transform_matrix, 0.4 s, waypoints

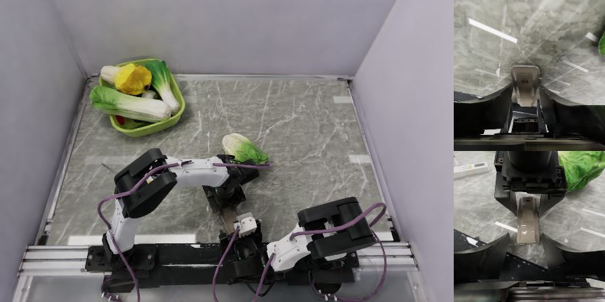R 91 -30 26, 89 36 -29, 37 -93 -1, 77. L 163 -7 17, 12 7 -99, 38 -93 -2, 61. Camera -191 19 969, 51 -3 -86, -1 -100 3
right matrix: 0.272 0.369 0.889 0.091 0.098 -0.929 0.356 -0.030 0.957 -0.010 -0.289 0.026; gripper: 0.077
left matrix: 0.918 0.377 0.121 0.163 0.371 -0.926 0.074 -0.007 0.140 -0.023 -0.990 0.017; gripper: 0.061

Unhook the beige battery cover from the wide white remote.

right matrix: 0.295 0.388 0.873 0.092 0.127 -0.922 0.367 -0.033 0.947 0.002 -0.321 0.019; gripper: 0.078
left matrix: 0.918 0.376 0.125 0.163 0.371 -0.926 0.067 -0.007 0.140 -0.015 -0.990 0.041
